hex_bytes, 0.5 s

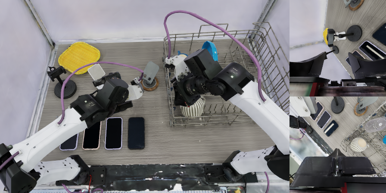R 93 669 363, -54 79 29, 66 19 72, 0. L -166 717 438, 3 62 79, 33 73 -59, 86. Camera 945, -3 87 50, 100 3 0

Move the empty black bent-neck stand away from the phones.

800800800800800800FFF8637D28D58308278BC000
